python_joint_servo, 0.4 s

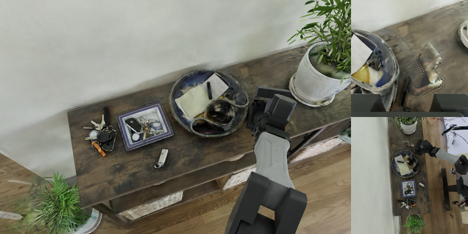R joints -44 132 98 -5 -15 -9, 453 -379 25, 72 -32 -62, -44 -90 -5, 21. Camera 152 3 757, 47 -16 -87, -32 -95 0
arm.servo_j([-0.762, 2.309, 1.706, -0.095, -0.269, -0.151])
arm.gripper.move(0.021)

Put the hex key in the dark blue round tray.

arm.servo_j([-0.769, 2.375, 1.641, 0.282, -0.358, -0.093])
